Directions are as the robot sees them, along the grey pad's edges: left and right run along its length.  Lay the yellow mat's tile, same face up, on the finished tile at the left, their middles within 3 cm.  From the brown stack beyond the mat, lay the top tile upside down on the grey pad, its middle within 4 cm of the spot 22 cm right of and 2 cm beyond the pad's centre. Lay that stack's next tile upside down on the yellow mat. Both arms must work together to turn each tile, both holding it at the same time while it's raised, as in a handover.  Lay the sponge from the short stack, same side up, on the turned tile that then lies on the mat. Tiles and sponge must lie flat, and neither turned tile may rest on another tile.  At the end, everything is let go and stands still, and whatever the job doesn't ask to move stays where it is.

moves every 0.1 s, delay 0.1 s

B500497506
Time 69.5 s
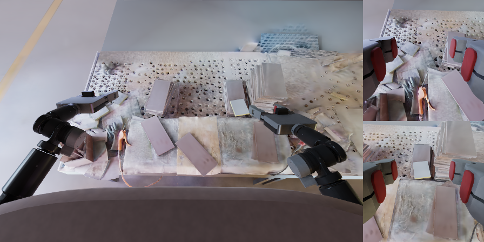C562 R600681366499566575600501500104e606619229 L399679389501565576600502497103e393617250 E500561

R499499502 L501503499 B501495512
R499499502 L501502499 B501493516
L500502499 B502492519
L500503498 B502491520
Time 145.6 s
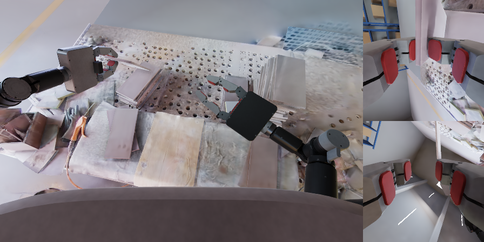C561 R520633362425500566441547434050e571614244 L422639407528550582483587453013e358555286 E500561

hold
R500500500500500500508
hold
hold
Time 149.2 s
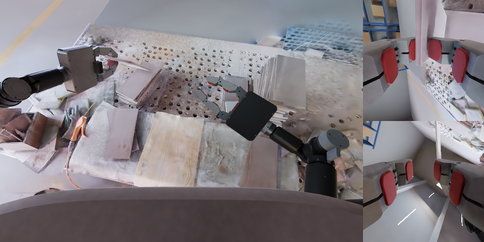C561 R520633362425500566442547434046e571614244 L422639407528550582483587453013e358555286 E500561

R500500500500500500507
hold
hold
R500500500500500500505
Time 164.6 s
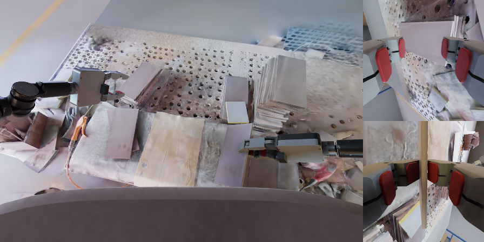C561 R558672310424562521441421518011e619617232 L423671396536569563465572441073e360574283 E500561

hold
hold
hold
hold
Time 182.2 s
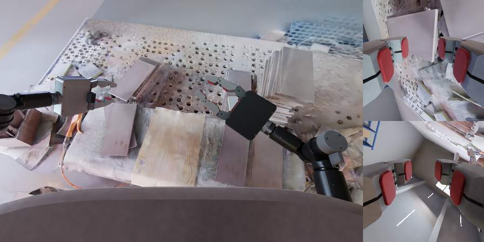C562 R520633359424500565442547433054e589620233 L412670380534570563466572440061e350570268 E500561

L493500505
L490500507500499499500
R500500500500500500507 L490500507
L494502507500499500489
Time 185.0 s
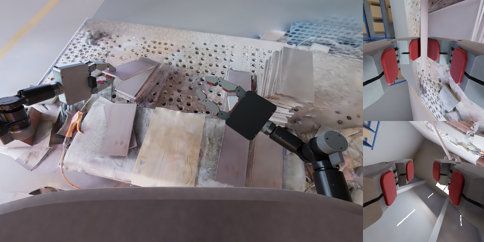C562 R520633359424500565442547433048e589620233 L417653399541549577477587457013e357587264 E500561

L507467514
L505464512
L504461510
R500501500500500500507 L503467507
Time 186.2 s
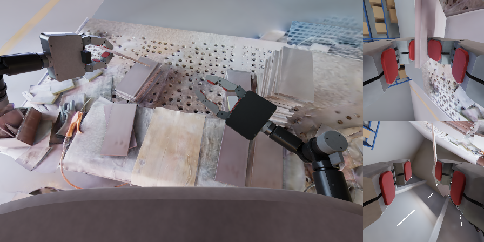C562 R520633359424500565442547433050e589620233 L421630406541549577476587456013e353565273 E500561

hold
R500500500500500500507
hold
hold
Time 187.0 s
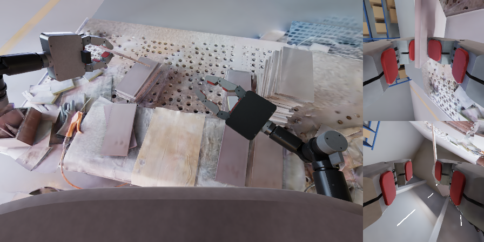C562 R520633359424500565442547433049e589620233 L421630406541549577477587456013e353565273 E500561

R500500500500500500506
R500500500500500500506
R500501500
hold
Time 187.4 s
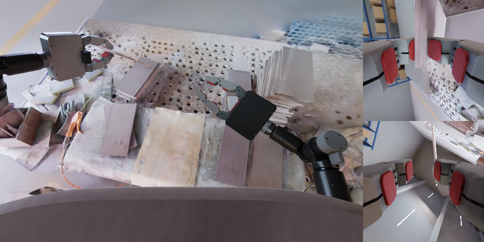C562 R520633359424500565442546433046e589620233 L421630406541549577477587456013e353565273 E500561

R500500500500500500508
hold
hold
R500500500500500500507
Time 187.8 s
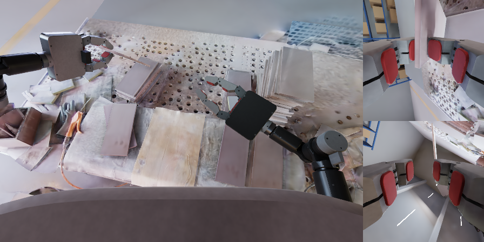C562 R520633359424500565442547433051e589620233 L421630406541549577477587456013e353565273 E500561

hold
hold
hold
R500500500500500500507
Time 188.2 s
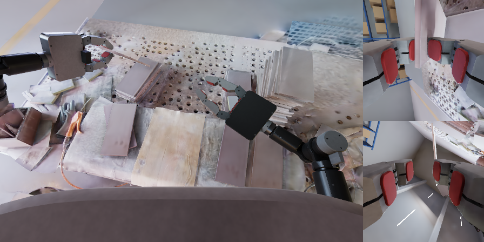C562 R520633359424500565442547433050e589620233 L421630406541549577477587456013e353565273 E500561

hold
hold
R500500500500500500506
hold
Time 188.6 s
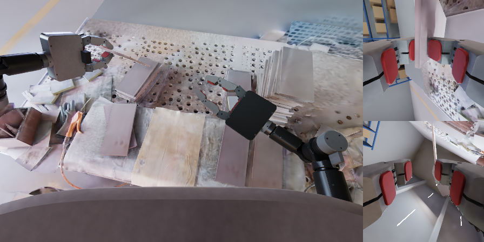C562 R520633359424500565442546433053e589620233 L421630406541549577477587456013e353565273 E500561

hold
hold
R500501500500500500507
hold
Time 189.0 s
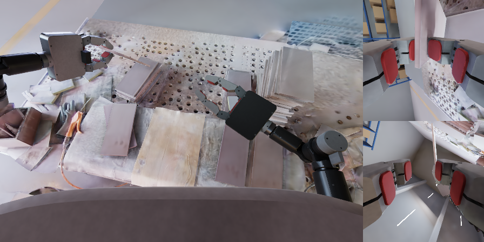C562 R520633359424500565442546433052e589620233 L421630406541549577477587456013e353565273 E500561

hold
R500500500500500500505
R500500500500500500505
hold
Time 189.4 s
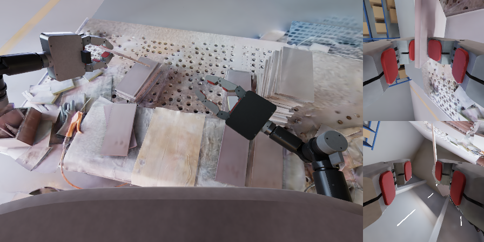C562 R520633359424500565442546433051e589620233 L421630406541549577477587456013e353565273 E500561

hold
R500500500500500500509
hold
hold
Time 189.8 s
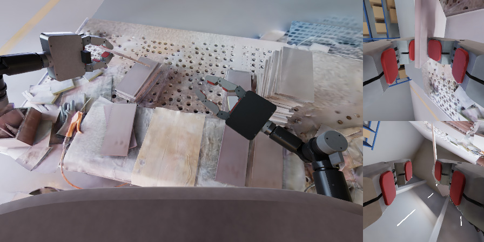C562 R520633359424500565442546433048e589620233 L421630406541549577477587456013e353565273 E500561

R501500500500500500506
hold
hold
hold
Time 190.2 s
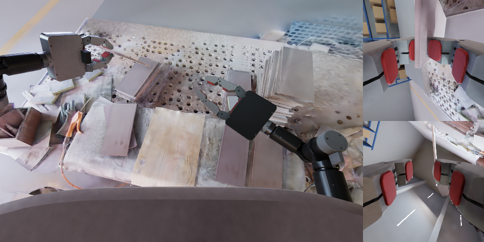C562 R520633359424500565442547433046e589620233 L421630406541549577477587456013e353565273 E500561

R500501500500500500507
hold
hold
R500500500500500500505
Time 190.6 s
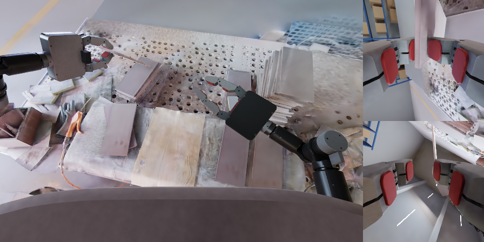C562 R520633359424500565442547433048e589620233 L421630406541549577477587456013e353565273 E500561

R500500500500500500505
hold
hold
R500500500500500500508
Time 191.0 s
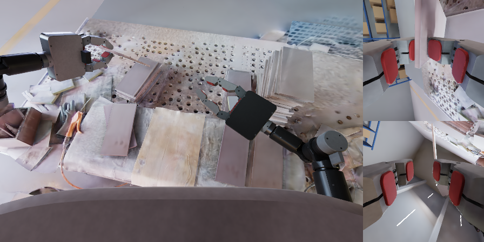C562 R520633359424500565442547433054e589620233 L421630406541549577477587456013e353565273 E500561

hold
hold
R500500500500500500505
R500500500500500500505
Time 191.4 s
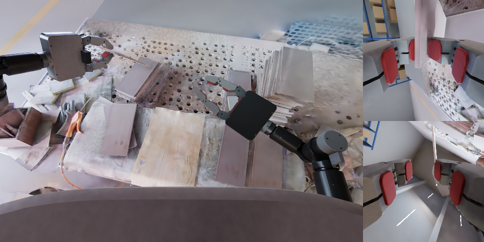C562 R520633359424500565442547433052e589620233 L421630406541549577477587456013e353565273 E500561

hold
hold
R500500500500500500508
hold
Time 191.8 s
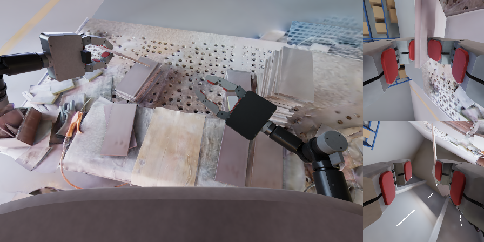C562 R520633359424500565442547433053e589620233 L421630406541549577477587456013e353565273 E500561

hold
hold
R500501500500500500508
hold
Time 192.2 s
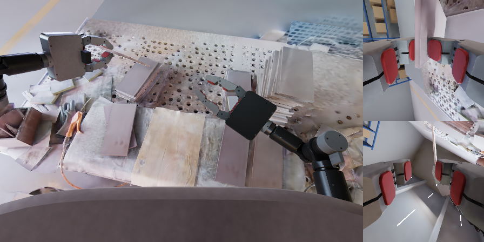C562 R520633359424500565442547433052e589620233 L421630406541549577477587456013e353565273 E500561

hold
R500500500500500500506
R500500500500500500505
hold
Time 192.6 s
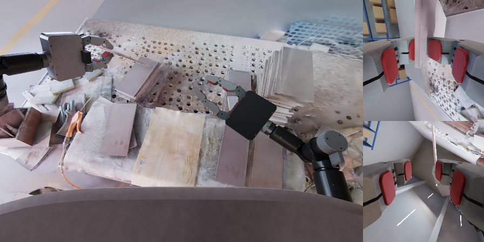C562 R520633359424500565442547433051e589620233 L421630406541549577477587456013e353565273 E500561

hold
R500500500500500500509
hold
hold
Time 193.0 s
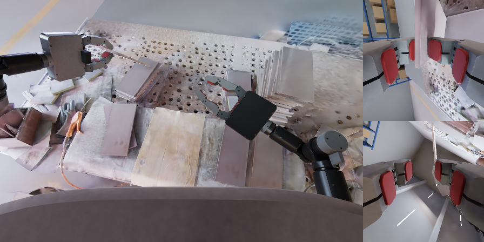C562 R520633359424500565442547433046e589620233 L421630406541549577477587456013e353565273 E500561

R500500500500500500506
R500500500500500500506
hold
hold
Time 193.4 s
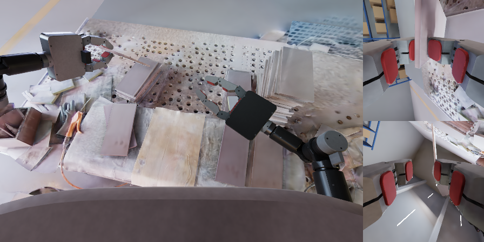C562 R520633359424500565442547433047e589620233 L421630406541549577477587456013e353565273 E500561

R500500500500500500509
hold
hold
R500500500500500500507
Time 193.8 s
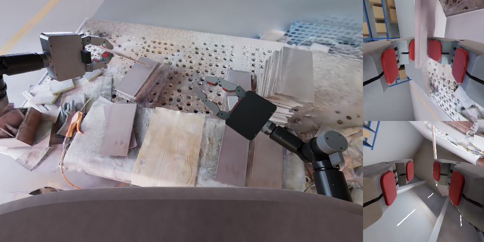C562 R520633359424500565442547433049e589620233 L421630406541549577477587456013e353565273 E500561

hold
hold
hold
R500501500500500500507
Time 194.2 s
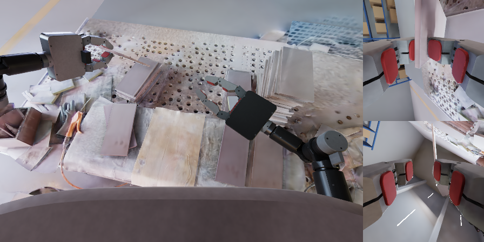C562 R520633359424500565442547433051e589620233 L421630406541549577477587456013e353565273 E500561

hold
hold
R500500500500500500507
hold
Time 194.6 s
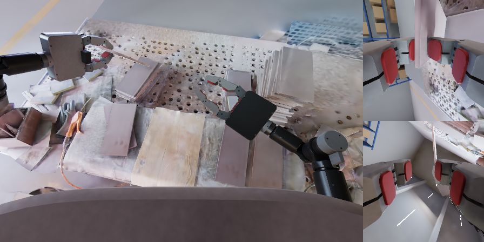C562 R520633359424500565442547433053e589620233 L421630406541549577477587456013e353565273 E500561

hold
hold
R500500500500500500506
hold
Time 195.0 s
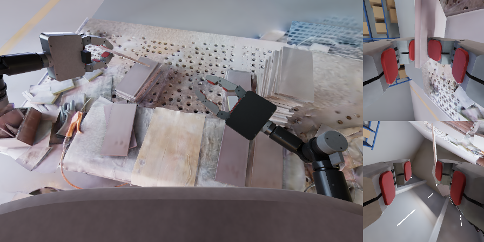C562 R520633359424500565442547433050e589620233 L421630406541549577477587456013e353565273 E500561

hold
R500500500500500500507
hold
L516496492500502501500
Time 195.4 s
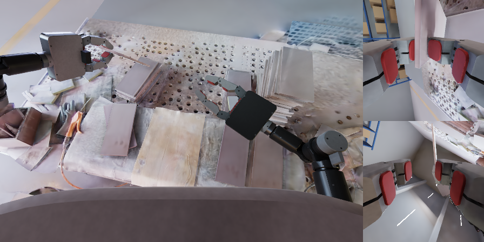C562 R520633359424500565442547433049e589620233 L421630406541549577477587456013e353564274 E500561

R500500500500500500505 L533492483498503502500
R500500500500500500505 L545487477497504503500
L549485475497505504500
L554484472496506504500
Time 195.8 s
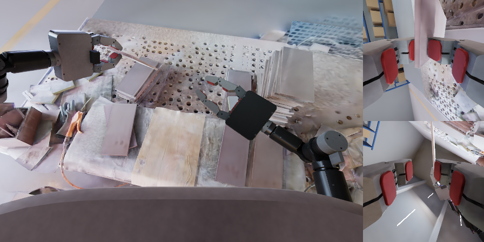C562 R520633359424500565442547433045e589620233 L438625397543554572471584454013e358549279 E500561

R500501500500500500508 L559484468495506504500
L560483468495506504500
L561481469496507504500
R501500500500500500505 L558483471496506504500
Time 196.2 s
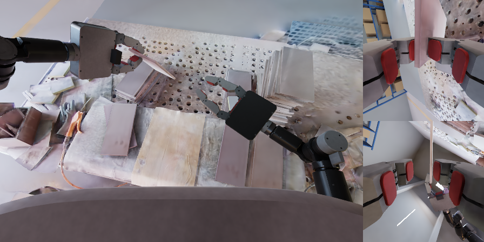C562 R520633359424500565442547433050e589620233 L464617383547561564463579451013e373527284 E500561

R500500500500500500505 L554484473496505504500
L546488476497505504500
L539488480498505503500
R501500499500500500509 L528492486498503502500
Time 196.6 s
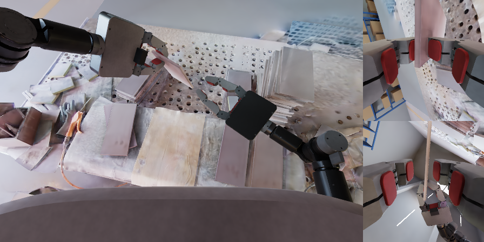C562 R520633359424500565442547433049e589620233 L483612373548566557457575449013e390513284 E500561

L517496491499502501500
L508498496
R500500500500500500506 L502500499
R500500500500500500505
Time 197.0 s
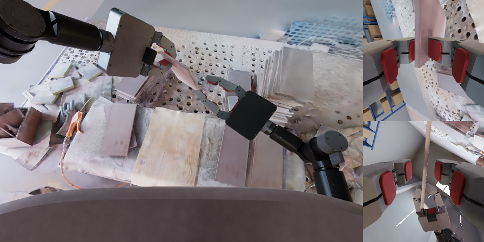C562 R520633359424500565442547433052e589620233 L489611370548568555455573449013e397510282 E500561

hold
hold
R500501500500500500509
hold
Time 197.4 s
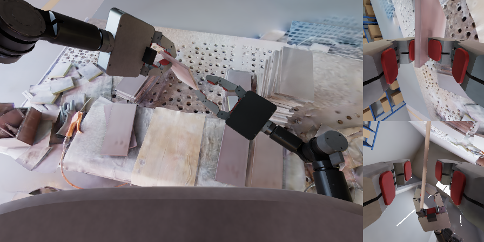C562 R520633359424500565442547433052e589620233 L489610370548568555455573449013e397510282 E500561

hold
R500500500500500500507
hold
hold
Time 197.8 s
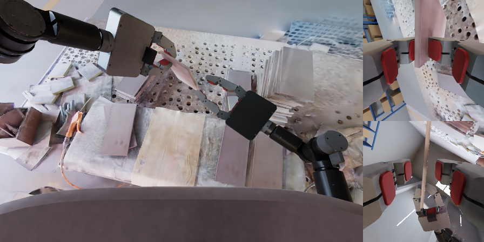C562 R520633359424500565442547433047e589620233 L489610370548568555455573449013e397510282 E500561

hold
R500500500500500500507
hold
hold
